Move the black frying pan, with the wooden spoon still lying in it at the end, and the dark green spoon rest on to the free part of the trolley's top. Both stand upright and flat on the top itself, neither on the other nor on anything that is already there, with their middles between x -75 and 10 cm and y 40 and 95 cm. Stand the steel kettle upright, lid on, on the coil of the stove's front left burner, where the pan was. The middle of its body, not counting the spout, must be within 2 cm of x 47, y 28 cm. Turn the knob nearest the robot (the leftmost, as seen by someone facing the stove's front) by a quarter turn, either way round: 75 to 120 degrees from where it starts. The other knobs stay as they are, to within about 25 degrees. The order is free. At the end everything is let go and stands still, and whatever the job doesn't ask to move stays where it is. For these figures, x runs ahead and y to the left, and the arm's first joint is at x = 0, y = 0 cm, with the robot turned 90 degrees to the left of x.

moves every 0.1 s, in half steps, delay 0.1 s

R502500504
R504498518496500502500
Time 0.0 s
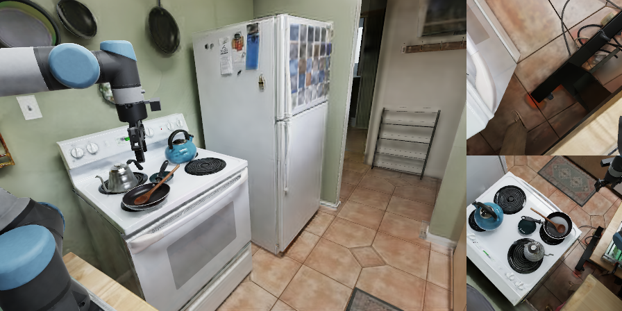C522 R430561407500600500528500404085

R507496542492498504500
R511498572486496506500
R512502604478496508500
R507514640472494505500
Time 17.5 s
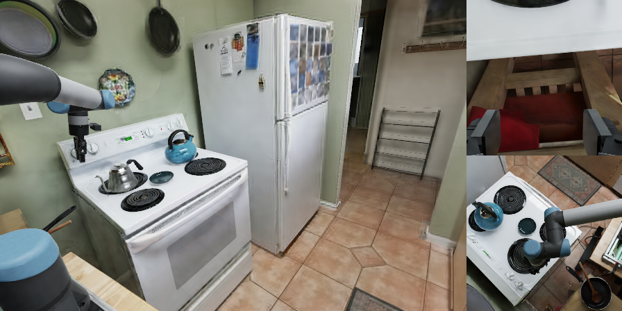C522 R320591493484598485569500428047

R647506631522450486500
R657506631522448484500
R660506625520450484500
R648504611516454484500
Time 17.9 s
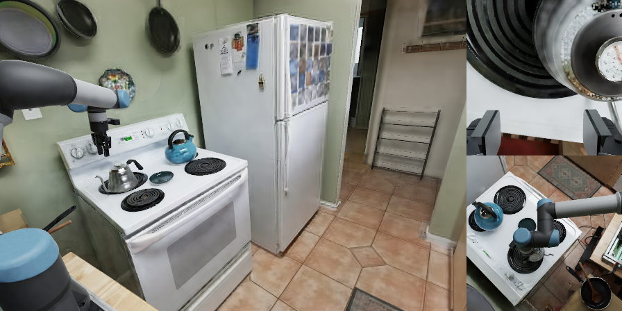C522 R340592512492599494585503447047

R626504590512462486500
R597502566510470488500
R563500541506480492500
R538500525504488496500
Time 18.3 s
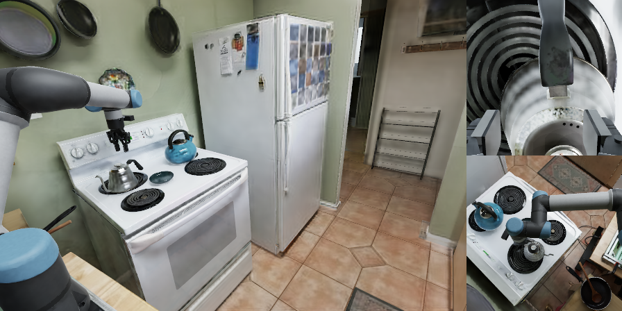C522 R354593523498600498592501461047

R520500512502494498500
R510500508
R506498504
R504498504
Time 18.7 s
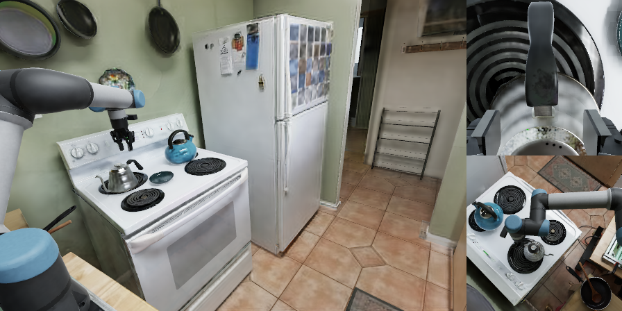C522 R358593525500600499594500466047

R502498502
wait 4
R500510500
R498520500
R498530500
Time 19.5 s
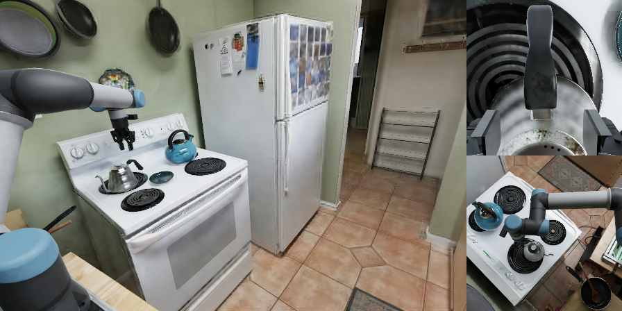C522 R359593526500600500594500466047

R498538500500498500500
R498544498
R496546498
R496548498
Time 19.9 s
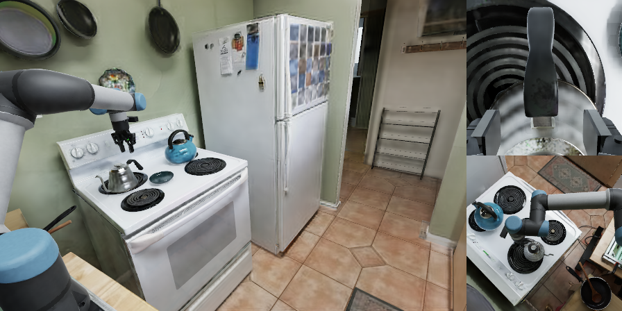C522 R359596526500600500594500466047

R496548496
R496548496498498500500
R496548496
R496548496
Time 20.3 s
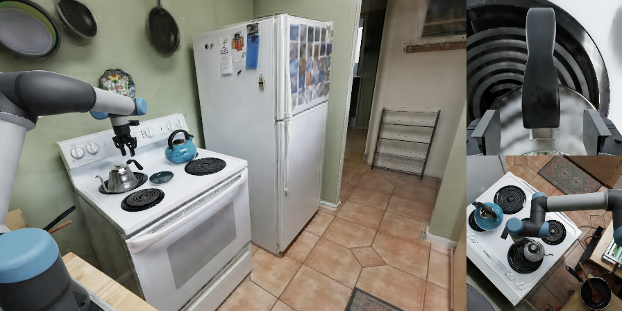C522 R359601526500600500594500467047

R496548496
R496544496
R496542496
R496538496
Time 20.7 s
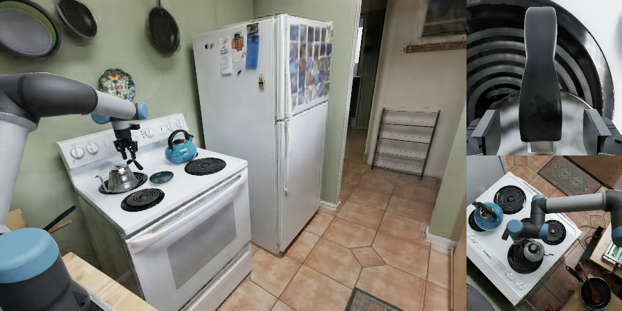C522 R359606526500600500594500467047

R496536496
R496526496
R496520496
R496514496500498500486
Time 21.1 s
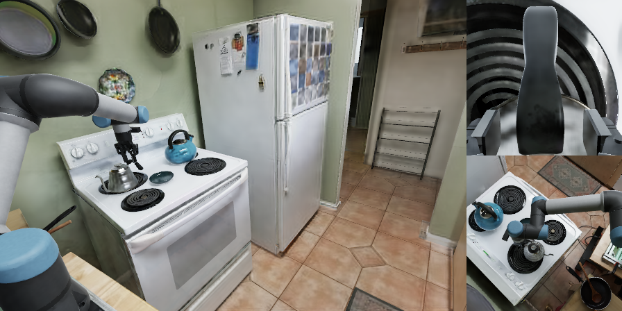C522 R359610526500600500594500467047

R496510496500498500486
R496508494500498500460
R496506494498500500460
R496504496498500500461
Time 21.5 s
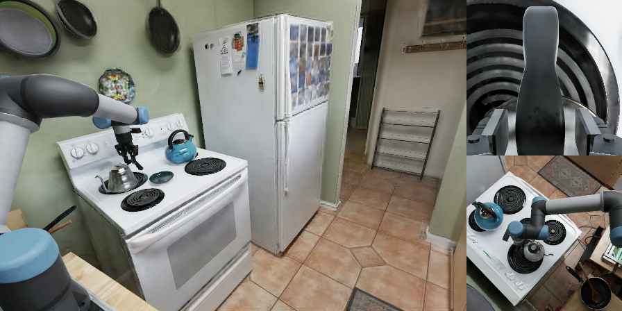C522 R359611526500600500595500467036

R496502496498500500466
R498502498500500500474
R498502498500500500474
R498490498500500500474
R498478498
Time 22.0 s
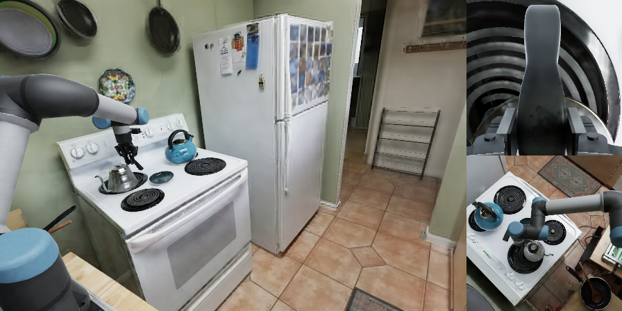C522 R359611526500600500595500468026

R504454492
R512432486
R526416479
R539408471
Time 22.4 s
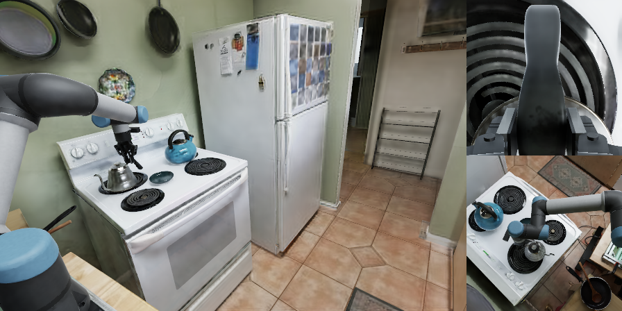C522 R359610525500600499595500468026

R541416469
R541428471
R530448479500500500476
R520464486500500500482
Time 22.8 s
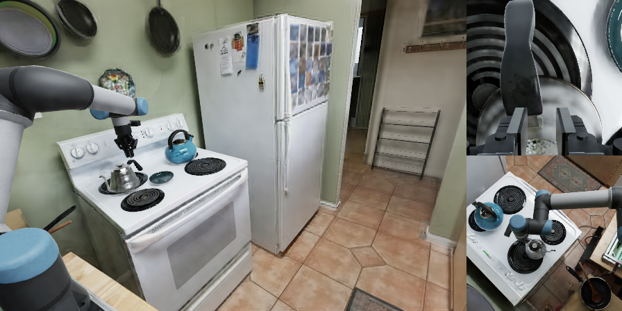C522 R363599522500600500595500468015

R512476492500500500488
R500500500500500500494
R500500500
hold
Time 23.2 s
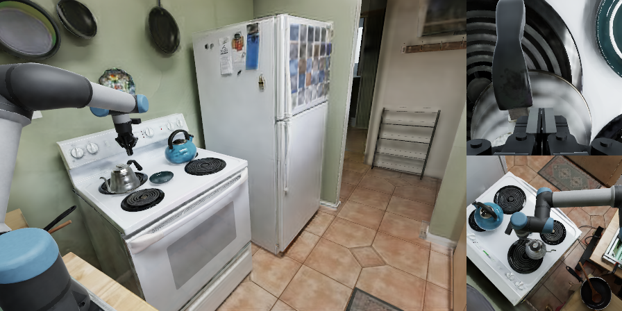C522 R364597520500600499595500468001

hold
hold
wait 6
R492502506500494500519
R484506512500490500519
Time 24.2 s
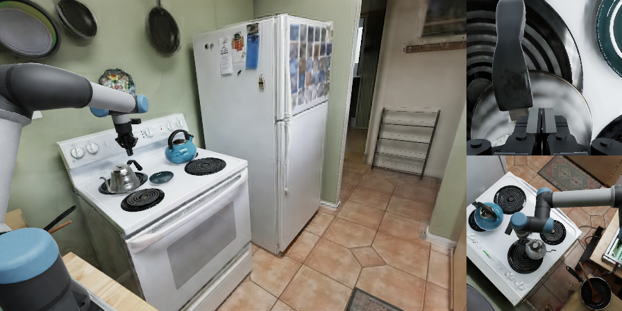C522 R364597520500600500595500468001

R478512516500484500537
R474516519500482500537
R476524520500482500537
R478530518500484500527
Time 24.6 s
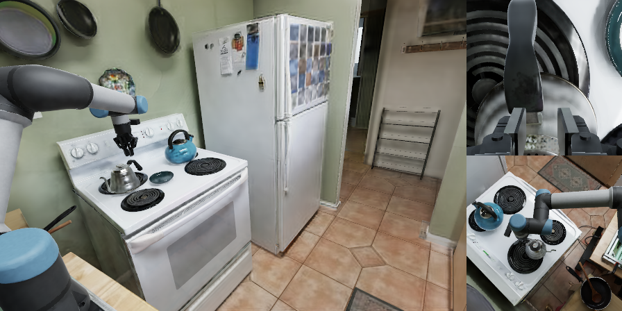C522 R362599522500600499596500473025

R484536514500488500518
R488540510502492500509
R492542508
R496544504
